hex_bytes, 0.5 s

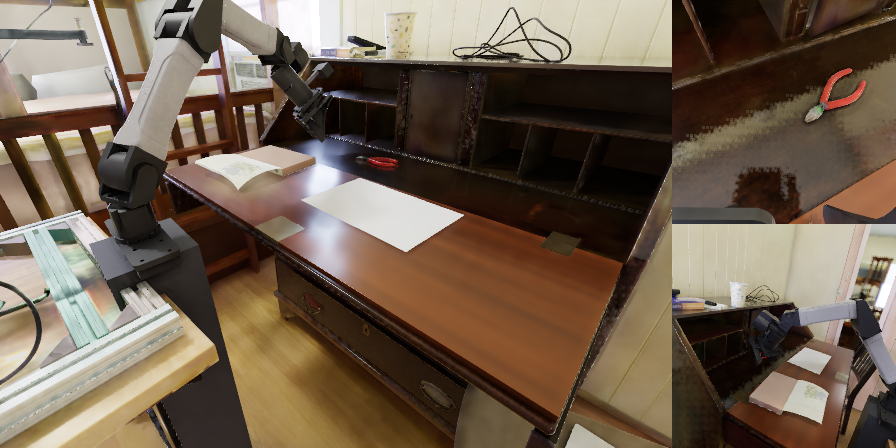R -59 233 929, 63 76 14, 32 -9 -94, 74. Camera 303, -1 49 87, 100 2 0

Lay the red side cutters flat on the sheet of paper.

9DF92E9CA5089CAB33000
